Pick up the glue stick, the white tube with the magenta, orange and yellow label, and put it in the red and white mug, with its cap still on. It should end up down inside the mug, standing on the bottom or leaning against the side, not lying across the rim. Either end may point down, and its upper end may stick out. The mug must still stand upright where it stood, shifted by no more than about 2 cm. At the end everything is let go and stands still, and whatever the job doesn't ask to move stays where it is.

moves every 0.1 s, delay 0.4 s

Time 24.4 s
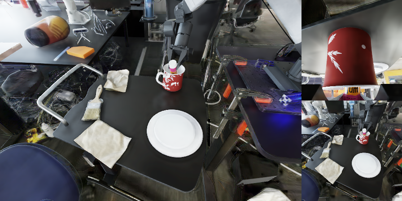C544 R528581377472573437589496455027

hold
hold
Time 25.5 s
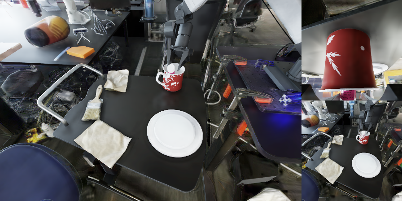C544 R529581377472573437589496455040

R497434503502500502518
R499445501501500501525
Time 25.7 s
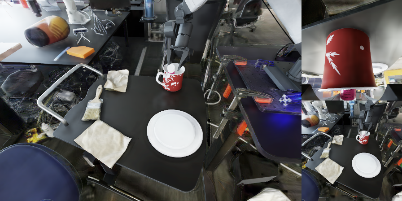C544 R529580377472573437589495455040

R501457499499500499513
R503474498498500498509
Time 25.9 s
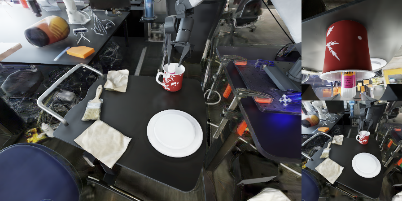C544 R529574377472573437589495455045

R503485498
R502490499
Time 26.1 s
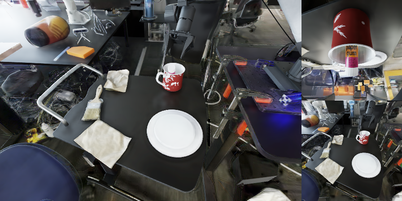C544 R527564378470573439589499455063

R501491500
R499491501
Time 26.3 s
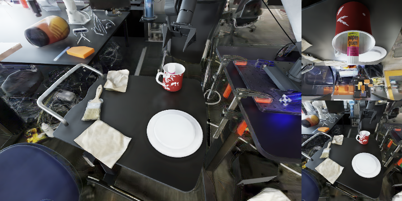C544 R527559378470573439589499455075

R499492501
R498492501
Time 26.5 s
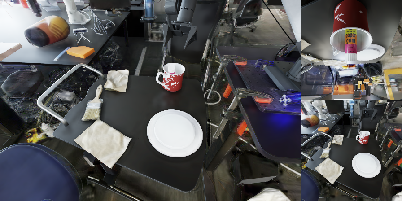C544 R528558378471573438589497455075

R499494501
R499495501
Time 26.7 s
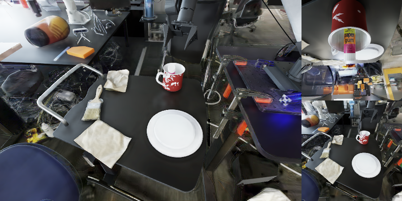C544 R528558377472573437589496455075

R499495501
R499497501
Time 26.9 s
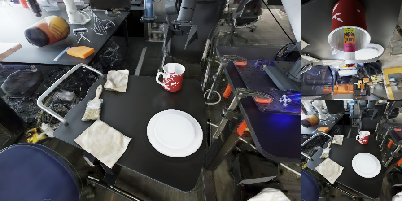C544 R528557377472573437589496455075

hold
hold
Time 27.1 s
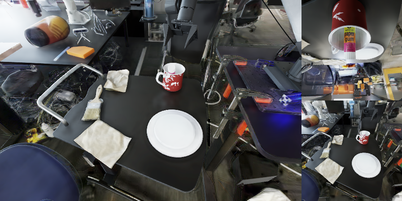C544 R528557378472573437589496455075

hold
hold
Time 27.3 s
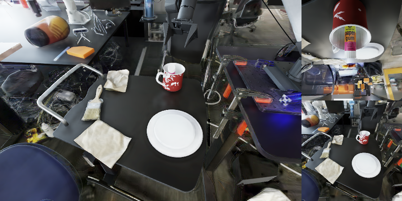C544 R528556378471573438589497455075

hold
hold
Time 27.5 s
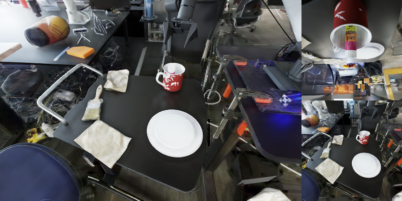C544 R528556378471573438589497455075

hold
hold
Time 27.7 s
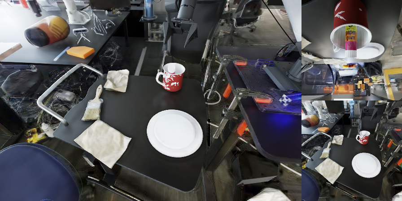C544 R528556378471573438589497455075

hold
hold
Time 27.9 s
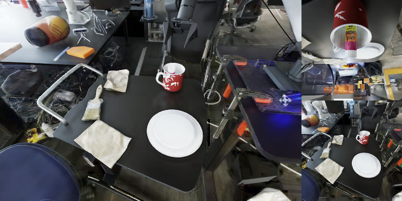C544 R528556378471573438589497455075

hold
hold
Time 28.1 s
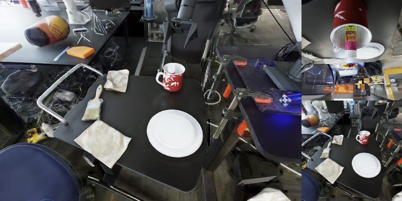C544 R528556378471573438589497455075

hold
hold
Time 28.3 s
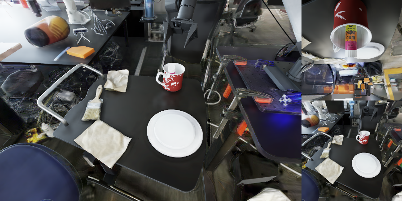C544 R528556378471573438589497455075

done
